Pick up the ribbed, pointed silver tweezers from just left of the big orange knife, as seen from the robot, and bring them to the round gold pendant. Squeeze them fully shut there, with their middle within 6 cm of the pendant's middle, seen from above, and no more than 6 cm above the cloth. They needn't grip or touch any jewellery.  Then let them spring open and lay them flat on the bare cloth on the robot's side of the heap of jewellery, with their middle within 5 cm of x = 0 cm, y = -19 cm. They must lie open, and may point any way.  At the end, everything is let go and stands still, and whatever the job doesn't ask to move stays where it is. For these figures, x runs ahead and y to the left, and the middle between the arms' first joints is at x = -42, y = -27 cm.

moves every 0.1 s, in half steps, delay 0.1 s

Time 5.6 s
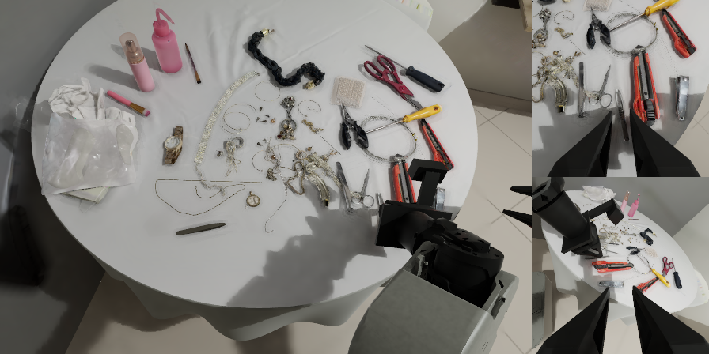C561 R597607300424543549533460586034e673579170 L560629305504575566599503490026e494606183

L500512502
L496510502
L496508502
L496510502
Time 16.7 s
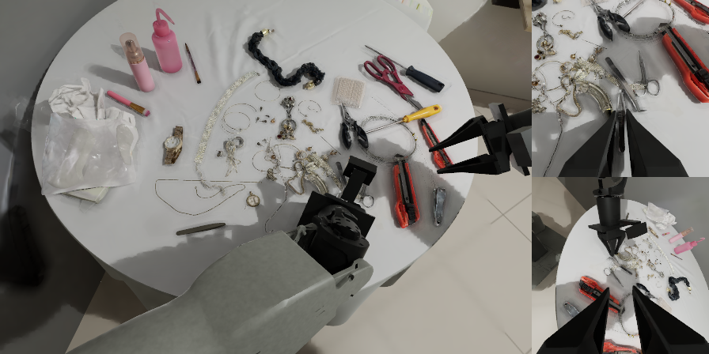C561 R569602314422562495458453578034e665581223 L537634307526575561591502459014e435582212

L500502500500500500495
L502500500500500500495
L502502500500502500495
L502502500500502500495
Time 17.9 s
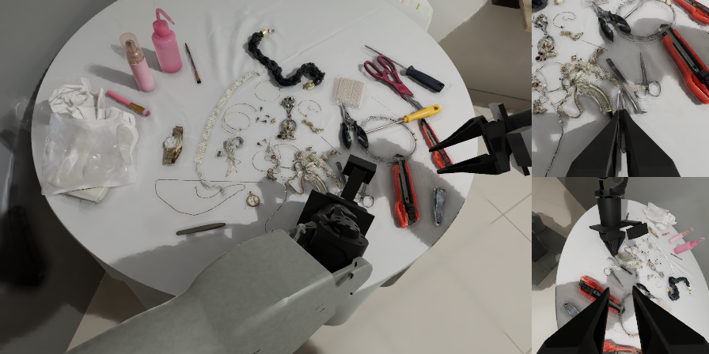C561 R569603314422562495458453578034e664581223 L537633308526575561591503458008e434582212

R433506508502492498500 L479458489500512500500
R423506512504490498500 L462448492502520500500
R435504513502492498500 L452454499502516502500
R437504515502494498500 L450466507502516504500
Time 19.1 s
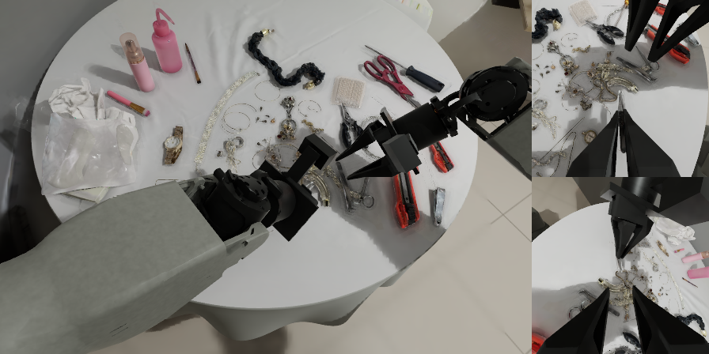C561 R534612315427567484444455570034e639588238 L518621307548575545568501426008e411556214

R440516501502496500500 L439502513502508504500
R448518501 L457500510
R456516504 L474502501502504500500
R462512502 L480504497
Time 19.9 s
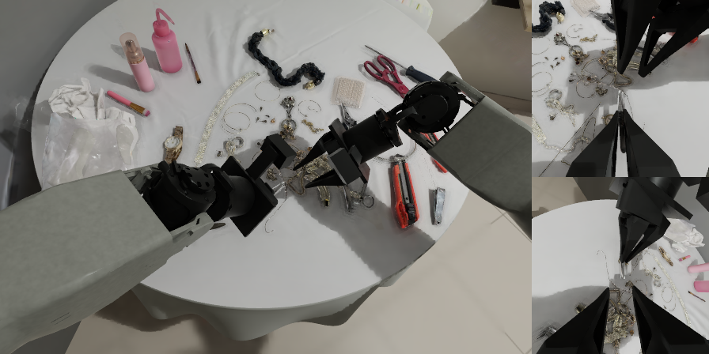C561 R518618314428567483442455568034e628591241 L506623308550576542562502422008e406548211

R482506501500498498500 L500496502
R484506503 L500496502
R486506505
R486504503
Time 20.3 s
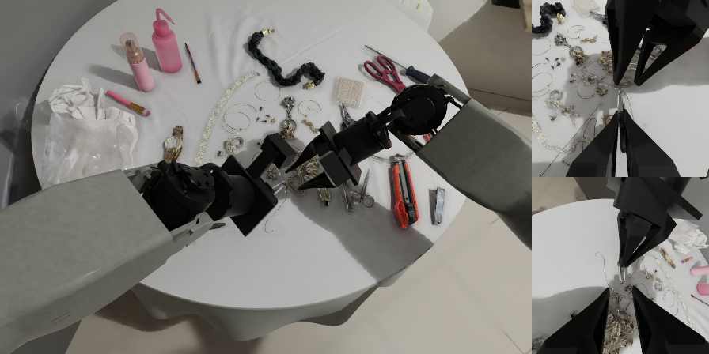C561 R515620313428567482441456568034e625591241 L506623308550575542562502422008e406548211

R490502503
R494500504
R498500506
R500500506
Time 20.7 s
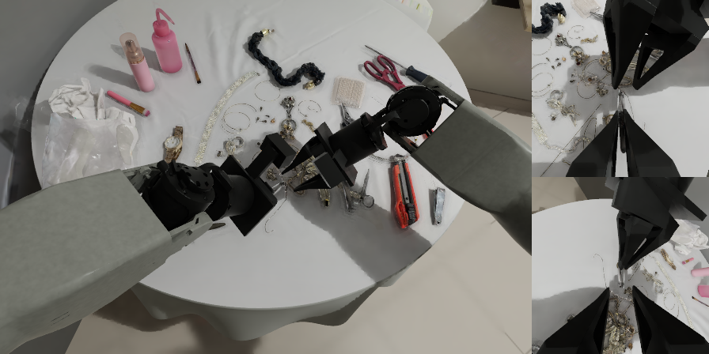C561 R514620313428567482441456568034e624591241 L506623308550575542562503422008e406548211

R498500506
R498498504
hold
hold
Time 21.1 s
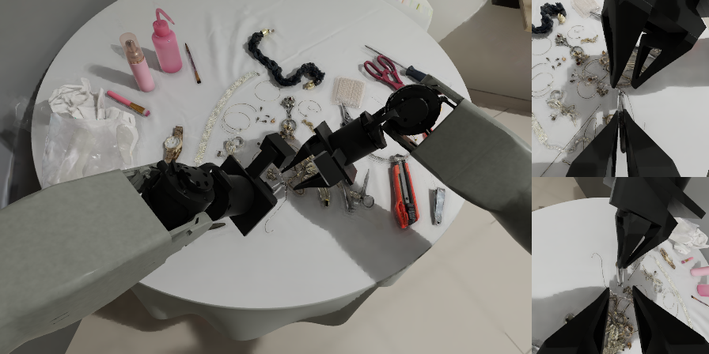C561 R514620314428568482441456568034e624591242 L505623308550575542562503422008e406548211

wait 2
R492508498
R484514495502500502500
R482514493
R484512493
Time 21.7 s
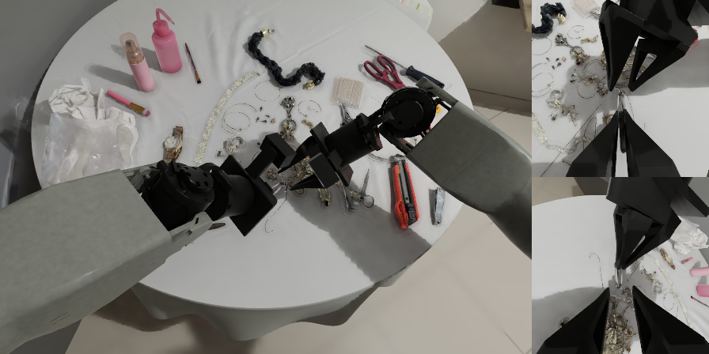C561 R513621314428568483442455567034e623591242 L505623308550575542562503422008e406548211

R492510496
R492510494
R490510495
R488514493
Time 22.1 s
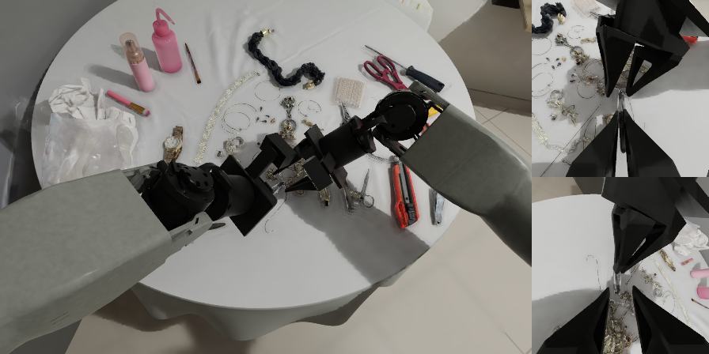C561 R510623314428567484442454567034e621592242 L505623308550575542562503422008e406548211

R490512493
R494506494
R498504496
R500504496
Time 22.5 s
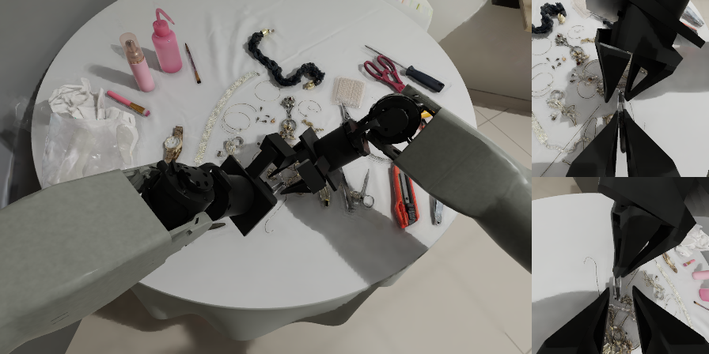C561 R509624313428567483442454567034e620592242 L505623308550575542562503422008e406548211

R500504496
R500504496
R500504496
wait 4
R502502500502502500492
R502506500502502498492
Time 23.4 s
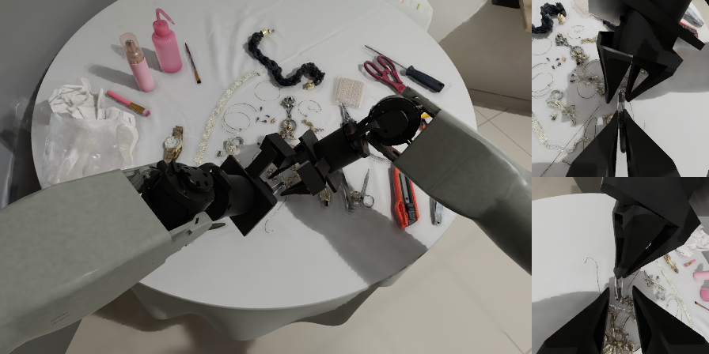C561 R509624313428567484442454567032e620592241 L505623308550575542562503422008e406548211

R504504498500500498485
R502500500500500500485
R500498502500500500488
R500498500500500500492
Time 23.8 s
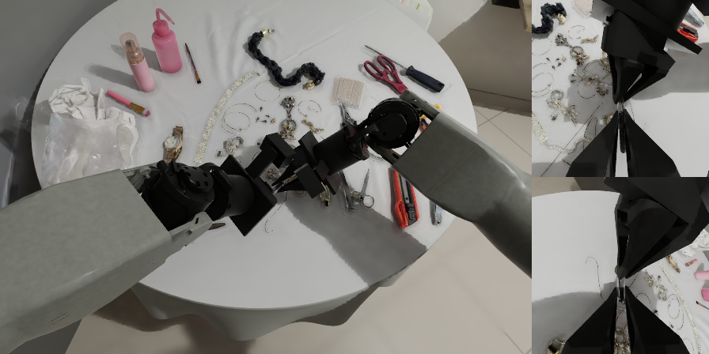C561 R509625313428568484442454567011e620592241 L505623308550575542562503422008e406548211

R500496502500502500493
R500496502500502500495
R500498500500500500495
R500498500500500500495
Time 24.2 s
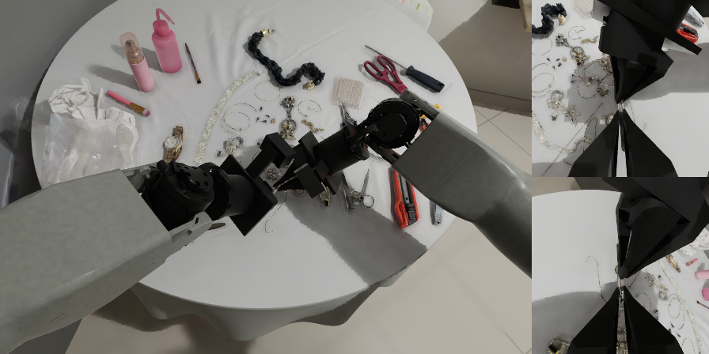C561 R509626313428568484442455567007e620592241 L505623308550575542562503422006e406548211

hold
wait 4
L500500500500502500514
L500500500500502500514
L500498502500500500508
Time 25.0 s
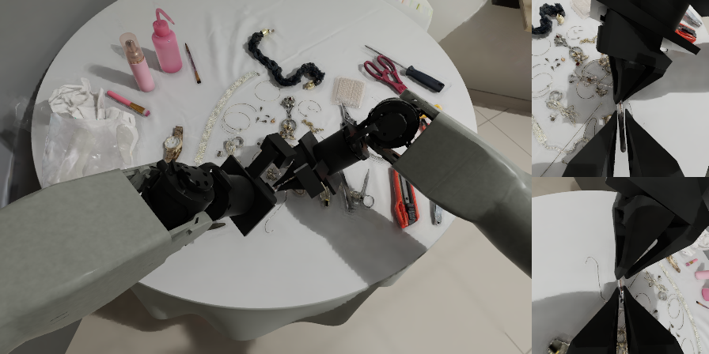C561 R509625313428568484442454567007e620592241 L506623308551575542561502421015e406548211

hold
hold
hold
L492486494500500500511
L487472489500500500511
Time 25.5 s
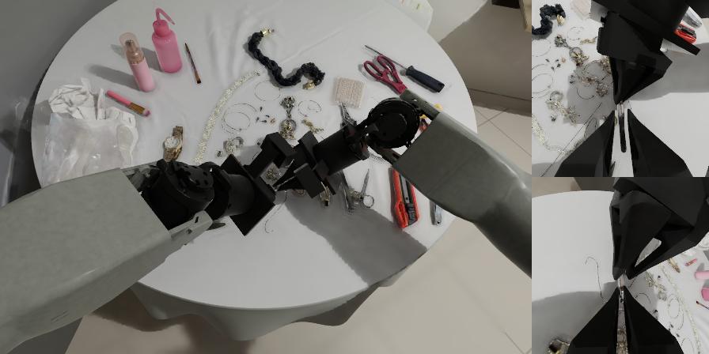C561 R509625313428568484442454567007e621592240 L506622308551575542561502421022e405548211

R519502487502504496494 L479462483500500500516
R537502474502508494494 L477458483500500500511
R556506459503510490494 L477460485500500500506
R567516453503510486494 L479466485
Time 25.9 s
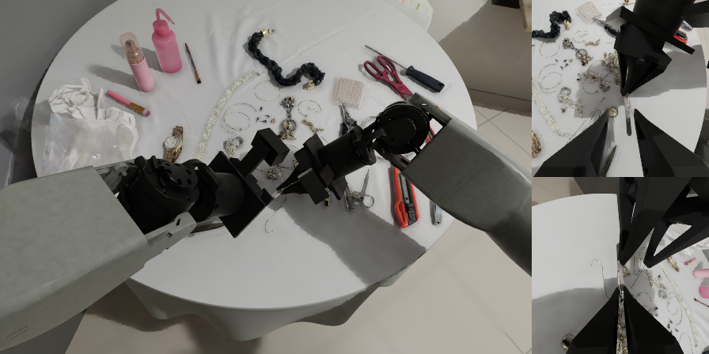C561 R510624310429569487443454568007e623593239 L503617306551575542561503421039e402543209

R558512461503508488494 L485474487
R552508465502508492494 L489476487
R548508470502510492494 L491478489
R540508470502508492494 L490478491
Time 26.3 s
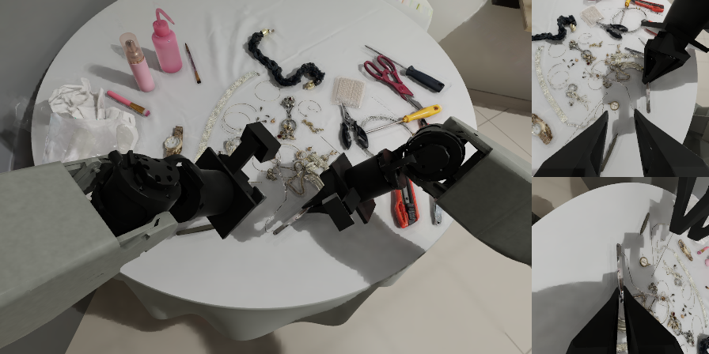C561 R522626302434575493445458572007e635594230 L499611303551575542561503421039e399538205

R535512474500504492494 L490482493
R523506481 L494488494
R519508487500502496494 L494490494
R517510489502504498494 L496490494
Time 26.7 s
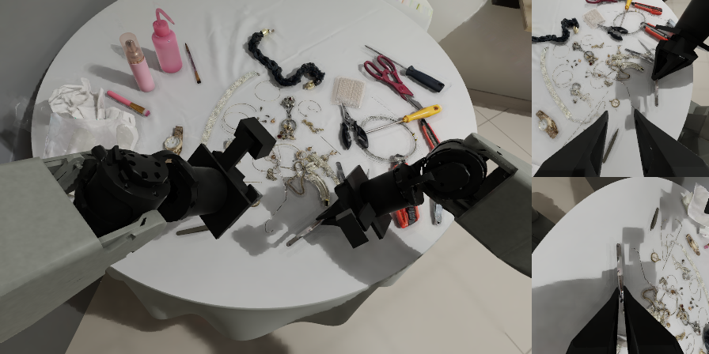C561 R528627298437577496445459573007e640594225 L498608302551575542561503421039e398535204

R515510489502504498494 L496490496
R515512489 L496492496
R515510491500502496494 L496492494
R513508491 L498492494
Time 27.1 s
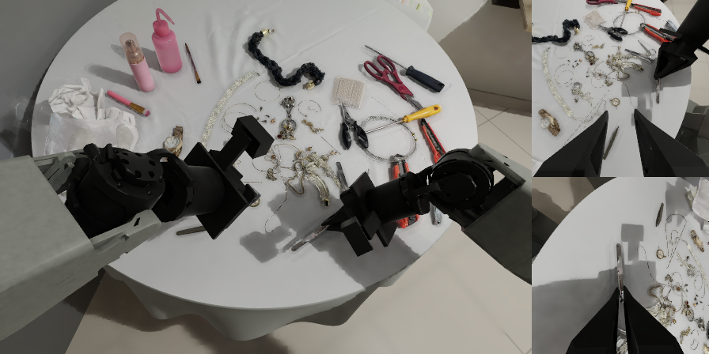C561 R530629296438578498446459574007e643594223 L497606302551575542561503421039e397534203

R511506491 L498492496
R506504494 L498494498
R504502498
hold
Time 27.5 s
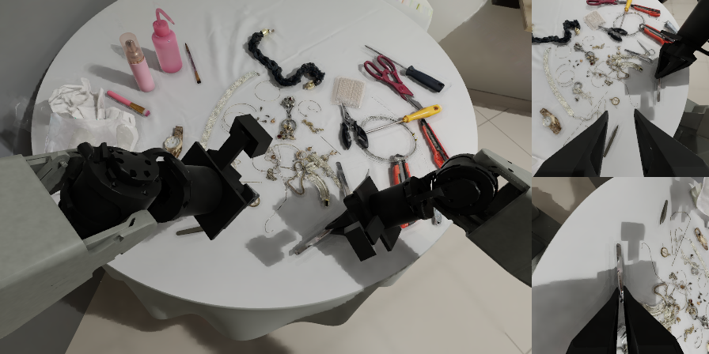C561 R532630295439579498446460574007e644594222 L496605301551575542561503421039e397533203

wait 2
R502506500500502498494
R502514498
R502512498
R500512498
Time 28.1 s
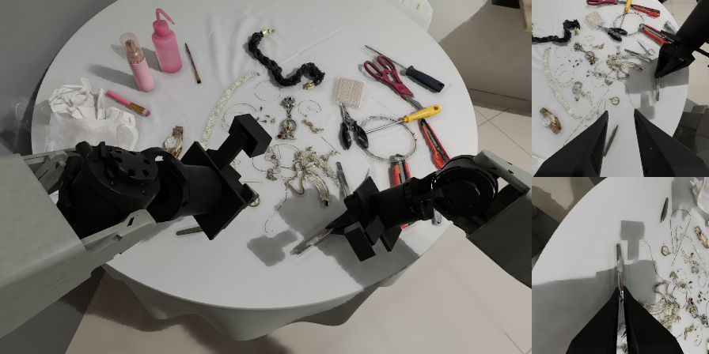C561 R532631295439579499447460575007e644594221 L496605301551575542561503421039e397533202

R500512500
R500514500
R500514498
R500514498
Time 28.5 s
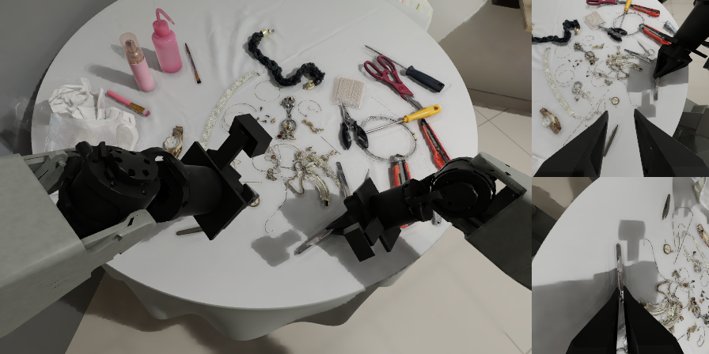C561 R533632296439579500447460575007e644594221 L496605301551575542561503421039e397533202

R500514498
R500514500
R500516498
R502520498
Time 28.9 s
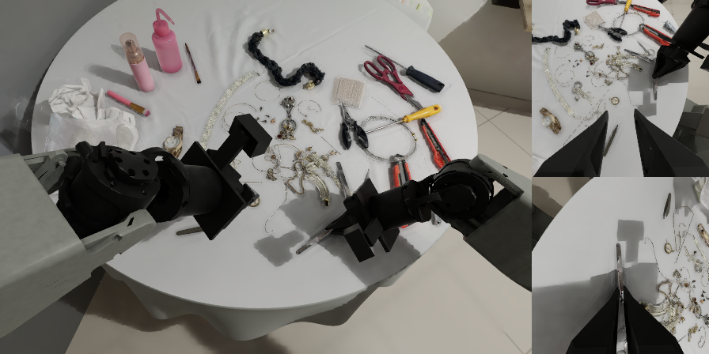C561 R533633296438579500447459574007e644594221 L496605301551575542561503421039e397533202

R502522496
R500500500500500500494
hold
hold
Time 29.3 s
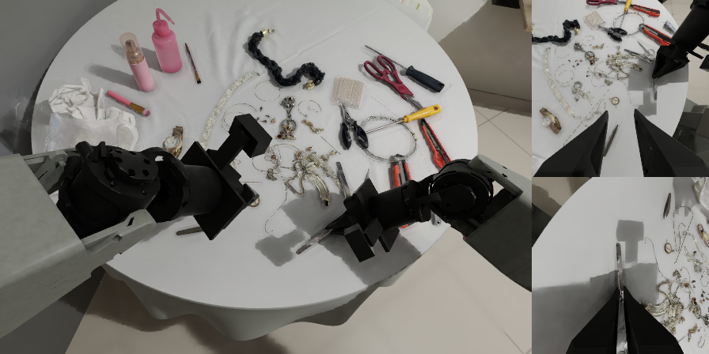C561 R533633296438579500447458574007e644594221 L496605301551575542561503421039e397533202

R500504498
R498504500500500500514
R498502502500500500510
R498502502500500500518
R502506498498498498511
R510494497498498498511
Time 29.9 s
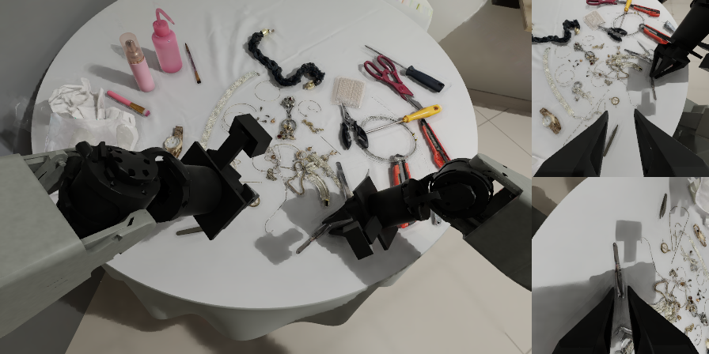C561 R532632297437578502449457574022e644594221 L496605301551575542561503421039e397533202

R518486495498498498506
R528456495498500498513
R534434498498500500511
R530416504502500502506
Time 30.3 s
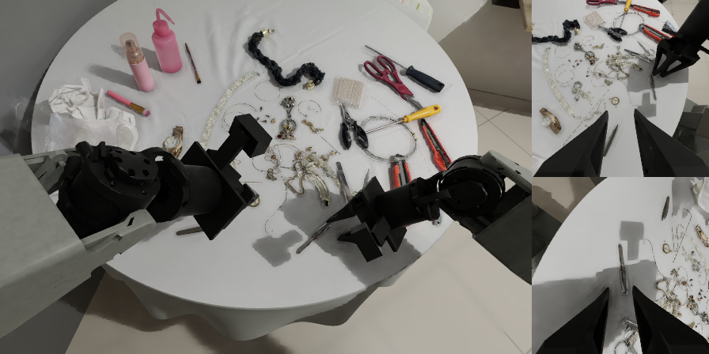C561 R534631295439579499447460574034e646593220 L496605301551575542561503421039e397533202

R528416503
R514446503
R504478502
hold
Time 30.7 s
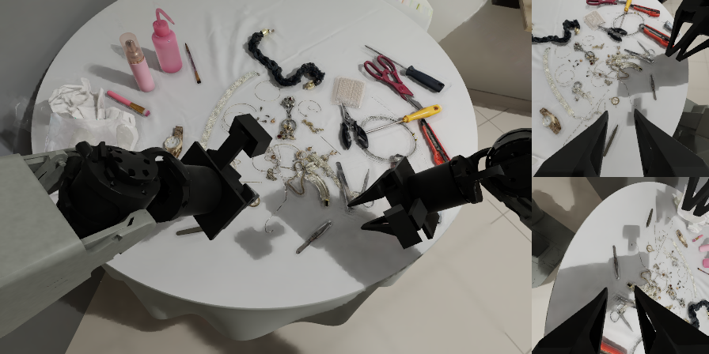C561 R540615296438578501448458574040e651590222 L496605301551575542561503421039e397533202

hold
hold
hold
hold
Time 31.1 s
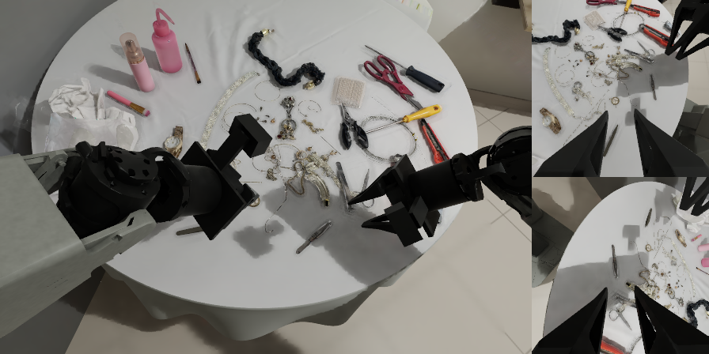C561 R540615296438578501448458574040e651590222 L496605301551575542561503421039e397533202

hold
hold
hold
hold
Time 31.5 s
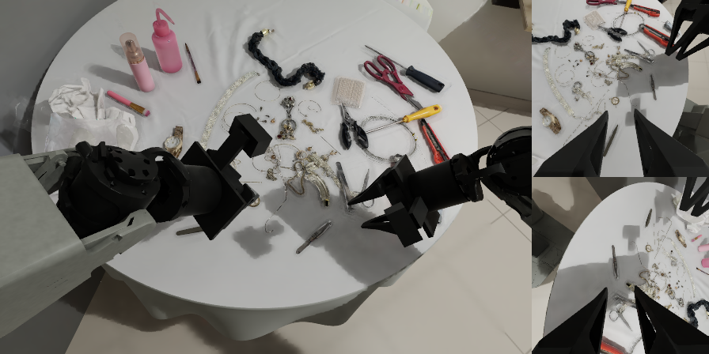C561 R540615296438578500448458574040e651590222 L496605301551575542561503421039e397533202

hold
hold
hold
hold
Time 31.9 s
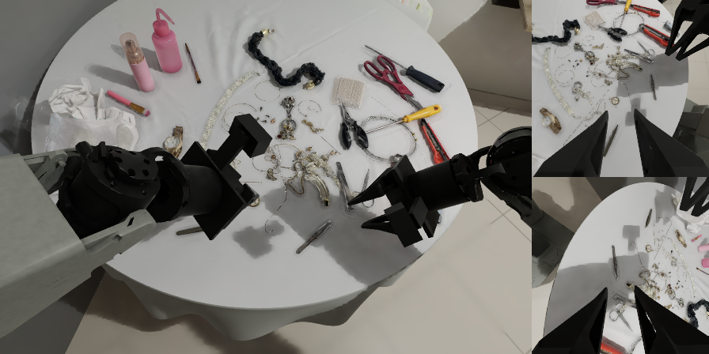C561 R540615296438578500448458574040e651590222 L496605301551575542561503421039e397533202

done
